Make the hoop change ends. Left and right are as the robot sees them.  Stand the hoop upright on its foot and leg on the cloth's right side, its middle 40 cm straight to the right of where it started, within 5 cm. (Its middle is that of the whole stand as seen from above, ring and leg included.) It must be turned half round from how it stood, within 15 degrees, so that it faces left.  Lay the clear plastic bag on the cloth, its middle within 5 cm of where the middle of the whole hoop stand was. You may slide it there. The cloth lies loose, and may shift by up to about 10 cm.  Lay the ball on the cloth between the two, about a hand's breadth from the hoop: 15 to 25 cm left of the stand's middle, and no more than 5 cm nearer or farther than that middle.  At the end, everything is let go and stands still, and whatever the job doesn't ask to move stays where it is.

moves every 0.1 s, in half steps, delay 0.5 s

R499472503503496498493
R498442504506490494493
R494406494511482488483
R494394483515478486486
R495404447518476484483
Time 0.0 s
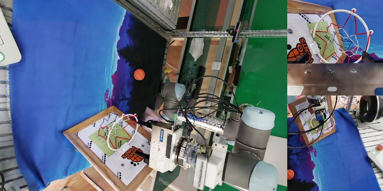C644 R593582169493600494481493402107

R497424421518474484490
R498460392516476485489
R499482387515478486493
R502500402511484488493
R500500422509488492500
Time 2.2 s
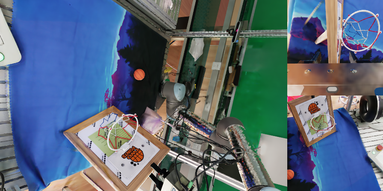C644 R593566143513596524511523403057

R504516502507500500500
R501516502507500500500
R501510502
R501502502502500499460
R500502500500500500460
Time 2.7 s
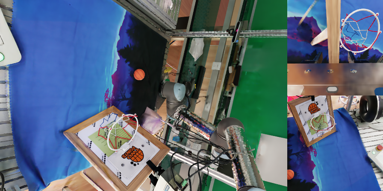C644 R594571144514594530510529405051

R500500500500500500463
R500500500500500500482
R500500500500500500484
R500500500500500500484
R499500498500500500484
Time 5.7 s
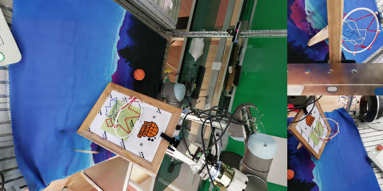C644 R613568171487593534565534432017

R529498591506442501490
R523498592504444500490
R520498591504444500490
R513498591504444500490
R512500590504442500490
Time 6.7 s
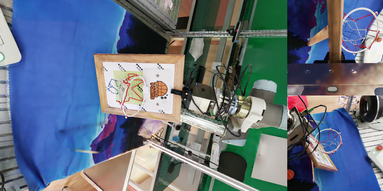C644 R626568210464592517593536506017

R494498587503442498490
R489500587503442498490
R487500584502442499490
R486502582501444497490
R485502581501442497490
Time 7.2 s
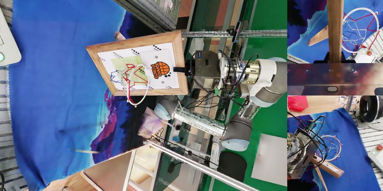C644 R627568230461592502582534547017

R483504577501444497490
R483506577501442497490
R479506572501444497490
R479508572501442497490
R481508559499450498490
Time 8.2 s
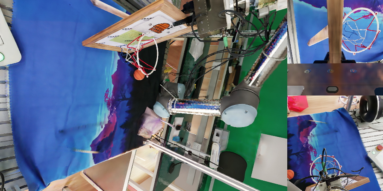C644 R621568267476594474514530594017

R493524507
R494518506
R497510502
R498506501
R499504498
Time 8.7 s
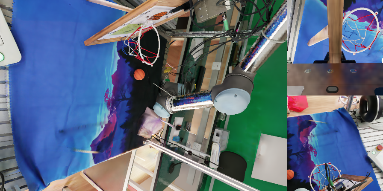C644 R618571275485594468489530595017

R499504498
hold
hold
hold
hold
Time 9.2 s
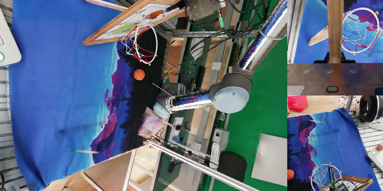C644 R617573276486593467490531594017

R499504498499500498540
R499504498499500498540
R499502498499500498536
R499502498500500500516
hold
hold
R500496500
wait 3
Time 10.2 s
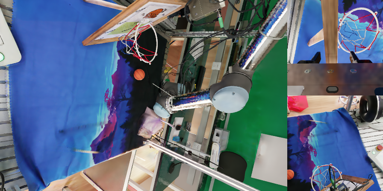C644 R617574276486593467490532594059

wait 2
R507470507509500504510
R513442513519500507510
R522412517528500511520
R527406513532500513515
R542426462525508503515
R553452412516518492508
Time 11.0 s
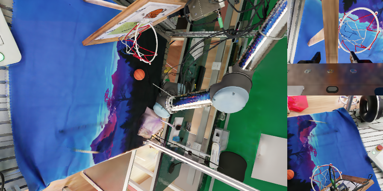C644 R617574276486593467490532594059

R559482368505524482508
R557492362503522482505
R558500357501522483507
R558500357501522483505
R557504358503524482508
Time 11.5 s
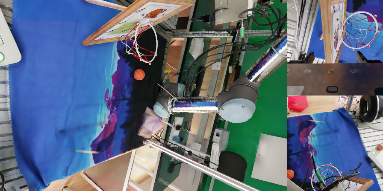C644 R623556275480597487491512599087

R557508358503522482506
R557520358503524482508
R558526359501522483505
R554538364499520484500
R552542370498518485500
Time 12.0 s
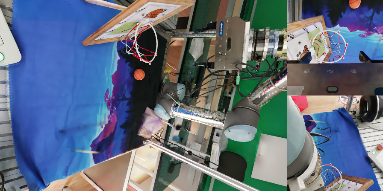C644 R636555243492599492511509599098

R550554376496516486500
R549558379497516488500
R548568382497516488500
R547570383497516488500
R545574384495516489500
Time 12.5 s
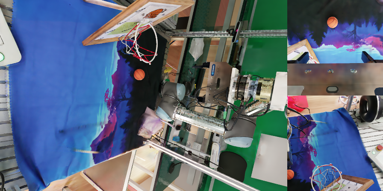C644 R649560211504600493528506596106

R545574384495516489500
R546574386497516488500
R546574386497516488500
R546574386497516488500
R545576384495516489500
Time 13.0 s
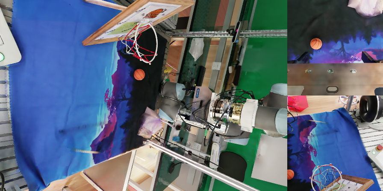C644 R659572187512599490540505592106

R545576384497516488500
R546576386497516488500
R545576398497514488500
R542578409496512490500
R537578432498508494500
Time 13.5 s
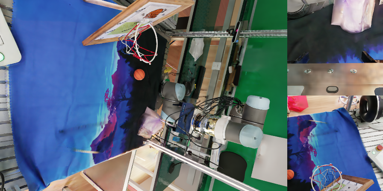C644 R671591158520597484553503585106

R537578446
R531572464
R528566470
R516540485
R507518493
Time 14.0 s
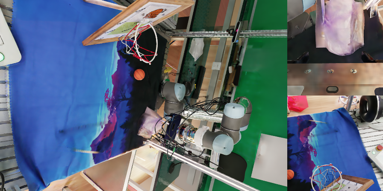C644 R680608134526594479562500579106

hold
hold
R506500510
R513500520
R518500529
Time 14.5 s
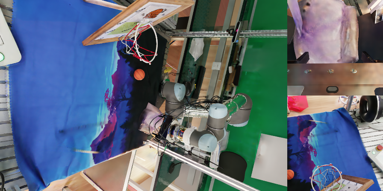C644 R687622127527594479563499578106

R518500529
R514500522
R512512511
R510524501
R511532498
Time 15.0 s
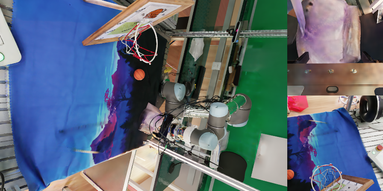C644 R687622129527594479563499578106

R510530496
R508520497
R507518496
R506520494
R506524494
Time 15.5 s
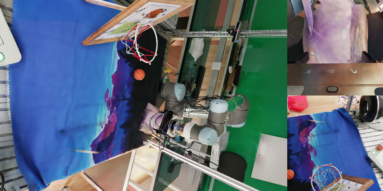C644 R691624132527594479563499578106

R506522494
R505520497
R507518496
R505514497
R504512495
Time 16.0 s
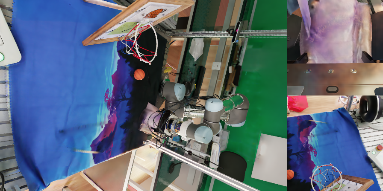C644 R692630131527594479563499578106

R501512494
R501512494
R501512494
R502510496
R502510496
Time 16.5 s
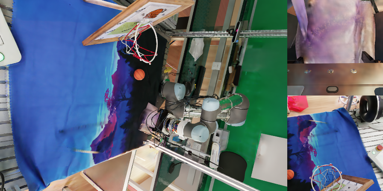C644 R694634131527594479563499578106

R501508497
R501508497
R501506497
R501506497
R501506497
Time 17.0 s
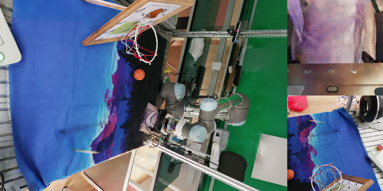C644 R694636130527594479563499578106

R501506497
R501506497
R500506496
R501506497
R502506496
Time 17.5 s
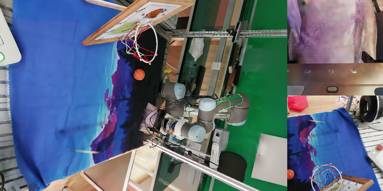C644 R694637129527594479563499578106

R502506496
R502506496
R501506497
R502506499
R502504499499500498495
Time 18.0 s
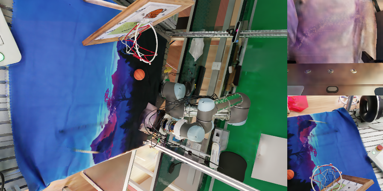C644 R694638128527594479563500578106

R503502501500500500495
R503502501500500500495
R503502501500500500495
R501502502499500498495
R501502502499500498495
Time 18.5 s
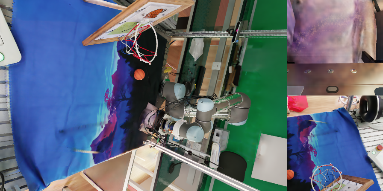C644 R694639128526594479563500578106

R501502502502500499495
R501500502502500499495
R501500502502500499495
R501500502500500500508
hold
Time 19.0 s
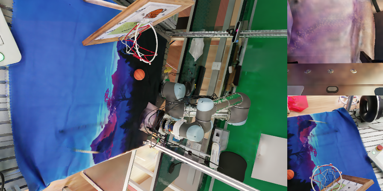C644 R694639128526594478563500578099

hold
hold
hold
R497500499500490500500
R494500499500480500500
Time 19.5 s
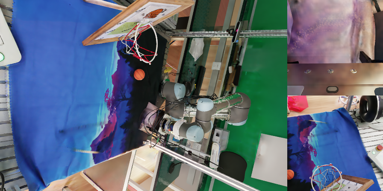C644 R694639128527594479563500578098

R491500496500468500500
R489500498500464500500
R486500497500460500500
R487500499500460500500
R492500498500474500500
R495500496500476500500
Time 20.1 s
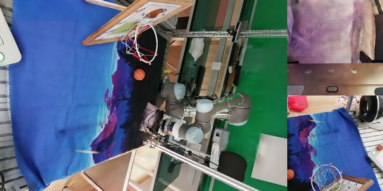C644 R694639128528594480559500581098

R493498493500476500500
R493498493500474500500
R494498494500478500500
R496500493498480501500
R496500490498478501500
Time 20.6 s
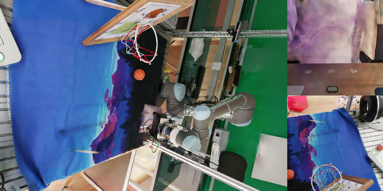C644 R691640128532594489533499594098

R497500492500482500500
R498498494500488500500
R501498497
R502500496
R504500495
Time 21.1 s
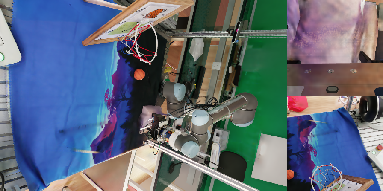C644 R690640126534594495517499599097

R506500494
R507500496500498500500
R506500498500500500500
R506500498500504500500
R507498500500508500500
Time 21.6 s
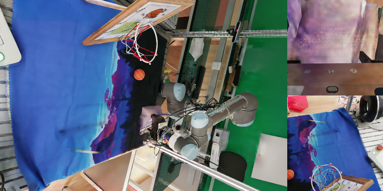C644 R690640125534594498509500600097

R506498498500508500500
R507498500500506500500
R506500498500506500500
R504500500
hold
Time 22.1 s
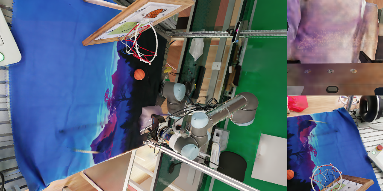C644 R691640125534594497509499600097

hold
hold
R502498499500500500504
hold
R501492497508500497504
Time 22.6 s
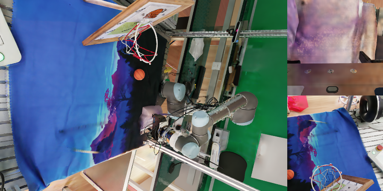C644 R692640125534594496514499599097

R498488494515500498504
R497484492519500497500
R497484492521500499504
R487488499513500499500
R476494503509500499504
R469498510
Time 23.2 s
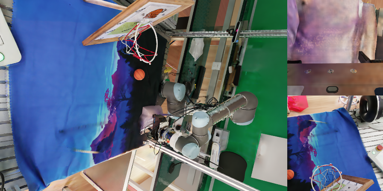C644 R692639125535594498514497599093

R469498508502500499504
R480498506
R483500503500500500504
R483500506
R478498507501500502504
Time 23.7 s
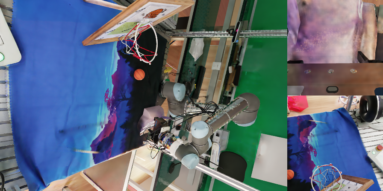C644 R691636124536593508514486598090

R478498507
R482498505
R482500505502500499504
R483500503
R486500504502500499504
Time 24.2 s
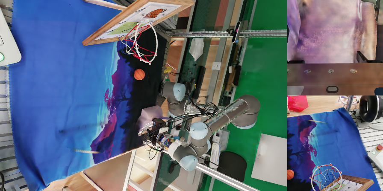C644 R685636126536593509514485598086

R489502505498500501500
R490502504494500502500
R492504505492500503500
R493502504493500500504
R493502504494500502500
